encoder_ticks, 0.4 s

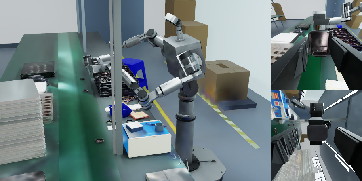R joints -30 53 58 -58 -17 -74 -5, 641 -83 307, -14 96 24, 4 -23 97, 64. L joints 13 73 -54 -79 -85 42 26, 639 -43 316, 14 -96 -25, -99 -14 0, 36. Base. Head 0 55. Camera 824 2117 931, -19 -92 -34, -98 20 0
1704,2651,2708,1392,1860,1202,1986,64,2195,2878,1436,1153,1081,2528,2346,36,0,0,2048,2048,2674

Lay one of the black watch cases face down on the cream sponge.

1728,2676,2701,1395,1846,1228,1993,33,2195,2878,1435,1153,1081,2529,2345,25,0,0,2048,2048,2672
